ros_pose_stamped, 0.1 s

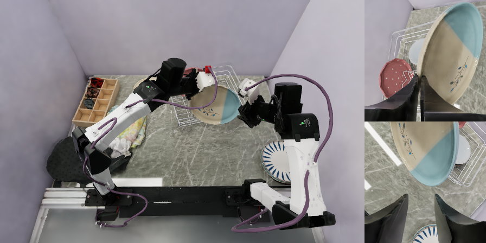R 237 -229 351, 64 52 -57, 74 -62 26, 40. L 337 -90 371, 42 -84 -34, -87 -26 -43, 6. Camera -174 3 955, 52 -2 -85, -1 -100 2
right_pose: {position: {x: 0.2372, y: -0.2292, z: 0.3508}, orientation: {x: -0.775, y: -0.428, z: -0.457, w: 0.084}}
right_gripper: {position: 0.0398}
left_pose: {position: {x: 0.3370, y: -0.0899, z: 0.3714}, orientation: {x: 0.577, y: -0.581, z: 0.545, w: 0.179}}
left_gripper: {position: 0.0060}

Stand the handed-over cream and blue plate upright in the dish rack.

right_pose: {position: {x: 0.2318, y: -0.2307, z: 0.3452}, orientation: {x: -0.783, y: -0.432, z: -0.437, w: 0.093}}
right_gripper: {position: 0.0405}
left_pose: {position: {x: 0.3754, y: -0.0751, z: 0.3670}, orientation: {x: 0.627, y: -0.560, z: 0.528, w: 0.123}}
left_gripper: {position: 0.0000}
